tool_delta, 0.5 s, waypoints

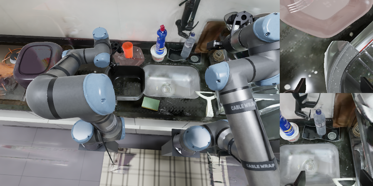R 365 578 478, 4 87 48, 100 0 -8, 88. L -198 900 584, 0 100 -1, 70 -1 -72, 87. Camera 1005, 0 91 41, 100 0 0

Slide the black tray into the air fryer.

L500500499501501500424
